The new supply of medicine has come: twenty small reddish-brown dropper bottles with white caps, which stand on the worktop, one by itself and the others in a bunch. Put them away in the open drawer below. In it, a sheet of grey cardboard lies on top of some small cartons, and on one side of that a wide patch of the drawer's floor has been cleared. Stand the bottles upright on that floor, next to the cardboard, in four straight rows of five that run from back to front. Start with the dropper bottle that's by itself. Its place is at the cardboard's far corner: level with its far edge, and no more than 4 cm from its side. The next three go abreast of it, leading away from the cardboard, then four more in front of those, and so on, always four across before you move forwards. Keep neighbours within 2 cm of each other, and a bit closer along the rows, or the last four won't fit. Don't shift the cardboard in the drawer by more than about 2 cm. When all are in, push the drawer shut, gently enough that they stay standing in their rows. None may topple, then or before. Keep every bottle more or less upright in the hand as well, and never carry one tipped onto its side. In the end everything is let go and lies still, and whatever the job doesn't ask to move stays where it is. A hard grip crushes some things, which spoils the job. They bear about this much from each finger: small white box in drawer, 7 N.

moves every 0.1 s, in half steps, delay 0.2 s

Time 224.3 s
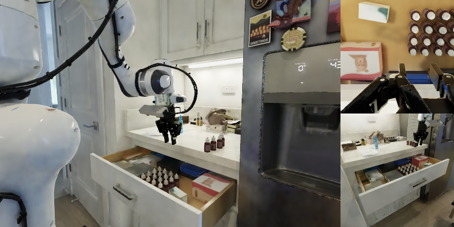C506 R507552441510599513428498569039e445440342

R681482552480500511500
R668508555480500511500
R654520553480500511500
R616534545481500508500
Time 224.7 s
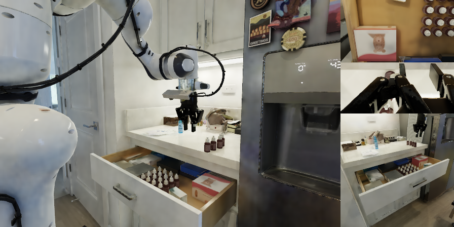C506 R530542444504600508428497569039e452445351

R587540540484500506500
R554534529489500503500
R532524521491502504500
R520514511493502502500
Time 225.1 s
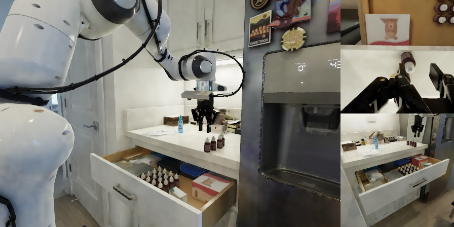C506 R543546449501600503427499569039e460452362

R515506506493502502500
R512506503493502502500
R512508501493502502500
R512510503
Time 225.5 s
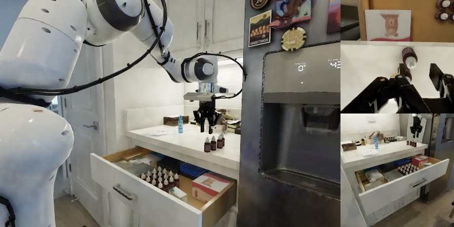C506 R544547450500600502427499569039e462455365

R511508505
R507504504
R503500503
hold
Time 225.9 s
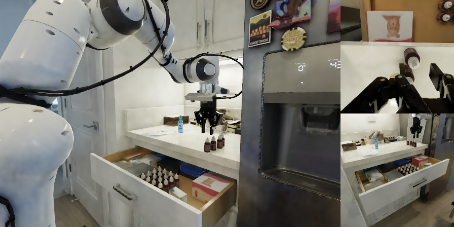C506 R546548450500600500428500569039e463456366

R496496499
R496496499
R495498497
R495498497
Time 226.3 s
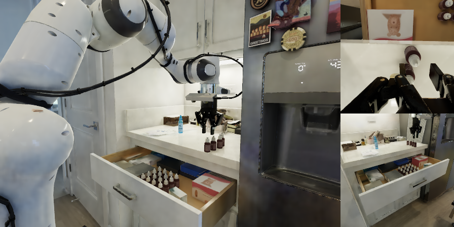C506 R546548451500600500428500569039e464457367

R495498497
R495498497
R495498497
R495498497
R495512497
R494526498
R494534498
R498540501
R502538507
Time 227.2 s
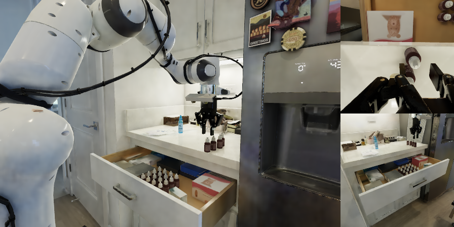C506 R545550450499600499428500569039e464457367

R506538510
R507534512503500495500
R509532513503500495500
R509526515503500495500
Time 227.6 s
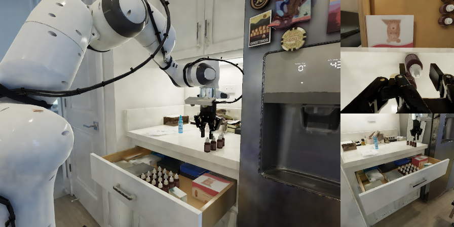C506 R545554449498600498428500570039e464457367

R509520515503500495500
R510516515503498495500
R511514513503498495500
R511512513
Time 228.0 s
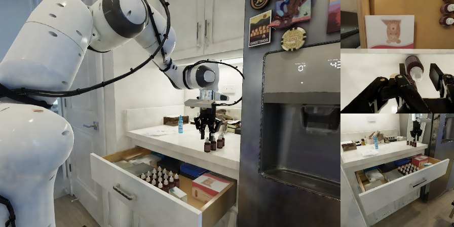C506 R544555449498600498428500570039e464458368

R511514513
R508512510
R504510507
R503506503
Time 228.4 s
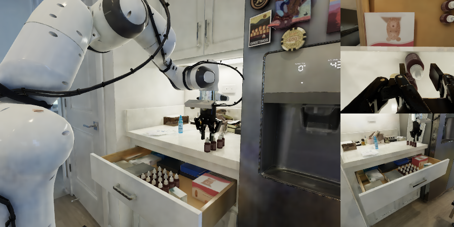C506 R545556450500600500428500570039e464458368

hold
hold
R501496498
R501496498
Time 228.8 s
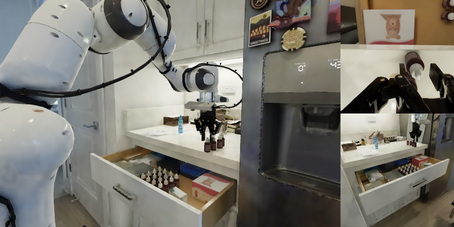C506 R546557450501600500428500570039e464458368

R501496498
R501496498
R501496498
R501496498
R501496498
R501496498
R501496498500500500461
R501496498500500500461
R501496498500500500465
R501498498500500500474
R501498498499500502481
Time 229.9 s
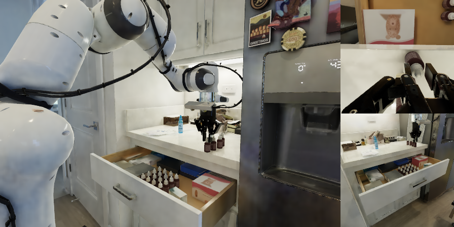C506 R546557451501600500428500570020e464458368

R501500498499500502481
R501500498499500502481
hold
hold
hold
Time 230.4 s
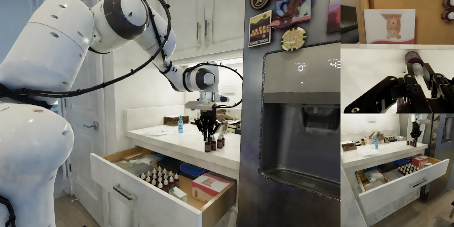C506 R546557450501600500428500570019e464458368

hold
R496496499
R498494499
R498482499
R498472499
R488458499
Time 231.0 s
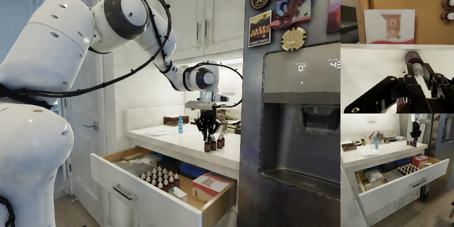C506 R546556450500600500428500569019e464458368

R476448498
R440456499
R407468498
R362488499
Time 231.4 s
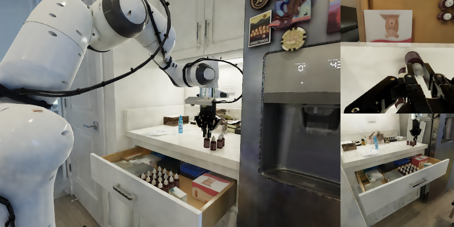C506 R543549452499600501427499568019e461455366

R330502494
R312512492499504496490
R309518489502506494490
R310528485503506495490
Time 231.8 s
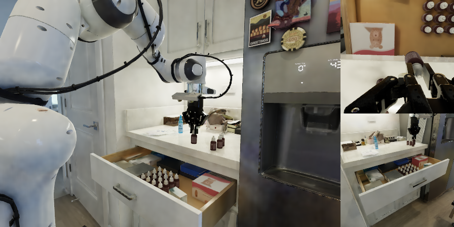C506 R523548454498600499426499567019e455451362

R314536484503506495490
R322550484503506495490
R328562486503508495490
R340584487503508495490
